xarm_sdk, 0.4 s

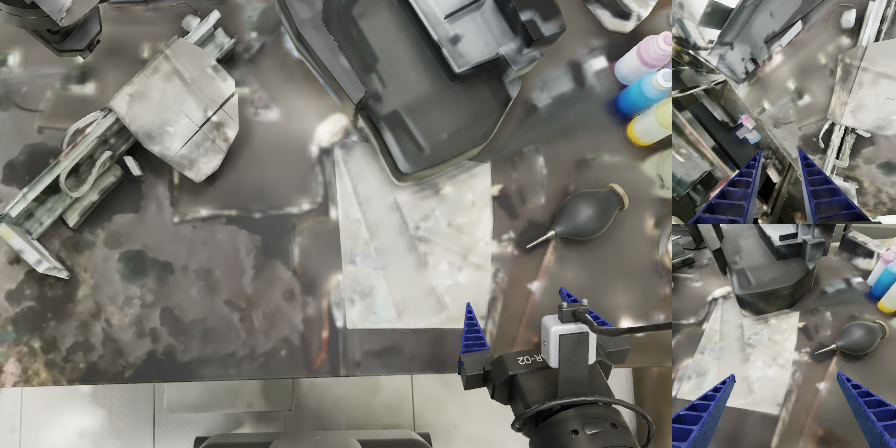R 240 -229 115, 79 11 -60, 15 -99 1, 103. L 517 264 196, 21 27 -94, -56 -75 -35, 39. Camera 214 7 851, 15 -5 -99, -1 -100 5
right.set_servo_cartesian([239.6, -229.0, 114.6, 179.0, -53.2, 9.3])
right.set_gripper_position(850)
left.set_servo_cartesian([517.2, 263.8, 195.6, -159.8, -0.4, -37.1])
left.set_gripper_position(319)

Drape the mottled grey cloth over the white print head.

left.set_servo_cartesian([516.8, 266.5, 197.6, -159.7, -0.4, -37.0])
left.set_gripper_position(327)
